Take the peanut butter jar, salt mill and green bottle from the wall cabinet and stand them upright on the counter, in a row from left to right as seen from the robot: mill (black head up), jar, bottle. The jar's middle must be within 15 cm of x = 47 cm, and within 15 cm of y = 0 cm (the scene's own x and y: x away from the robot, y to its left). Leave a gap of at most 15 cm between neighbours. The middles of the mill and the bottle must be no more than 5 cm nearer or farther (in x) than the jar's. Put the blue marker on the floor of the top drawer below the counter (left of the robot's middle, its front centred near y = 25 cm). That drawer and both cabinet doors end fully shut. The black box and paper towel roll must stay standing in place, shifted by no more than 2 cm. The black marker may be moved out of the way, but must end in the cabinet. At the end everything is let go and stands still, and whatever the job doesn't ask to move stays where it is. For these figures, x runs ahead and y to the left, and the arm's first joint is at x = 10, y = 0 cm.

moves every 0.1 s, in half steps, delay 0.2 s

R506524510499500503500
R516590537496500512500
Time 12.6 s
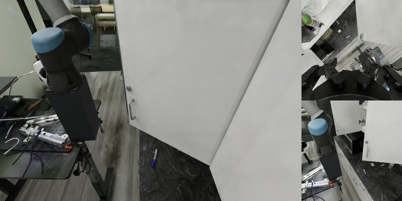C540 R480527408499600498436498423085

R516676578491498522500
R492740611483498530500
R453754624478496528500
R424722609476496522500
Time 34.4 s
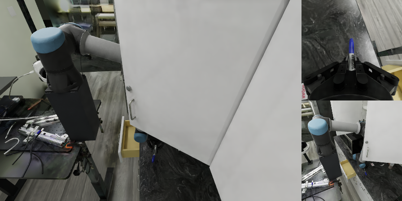C540 R505745405492591459402501521014

R376522694501478502490
R349522685501478502490
R335520663499478503490
R331516630498480504490
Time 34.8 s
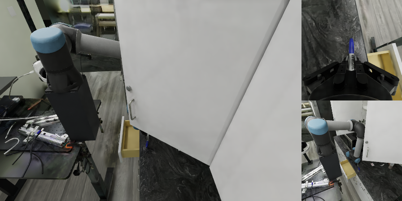C540 R489747438498591459400501509014

R343514596497484502490
R370512563497488502490
R411510532497492502490
R455508507
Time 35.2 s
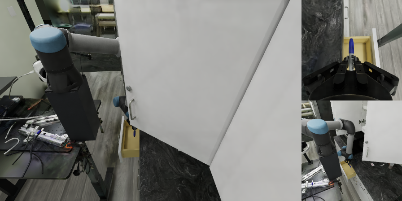C540 R462749461502591459400501497014

R480506494
R489506490
R490504492
R490504492
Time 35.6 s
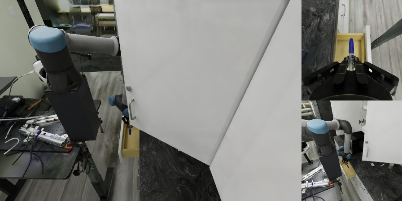C540 R455749465503591458400500494014

R491504494
R494504494
R498502497
hold
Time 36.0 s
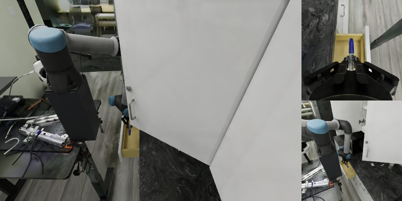C540 R454750464502591458400500494014

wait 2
R500512500
R500524500
R500534500
R500534500
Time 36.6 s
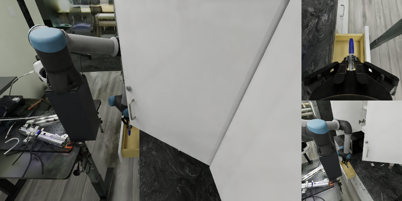C540 R454751464502591458400500494014

R500534500
R500534500
R500534500
R500530500
